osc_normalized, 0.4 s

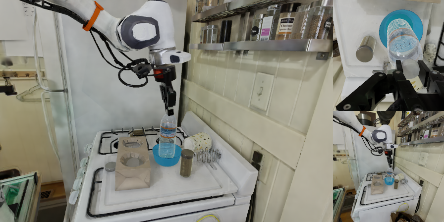R 570 10 284, 16 -4 -99, 22 98 0, 27. Camera 265 -541 501, 44 83 -33, 89 -45 5

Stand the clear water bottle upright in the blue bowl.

[-0.001, -0.002, -0.073, 0.000, 0.000, 0.000, 1.00]
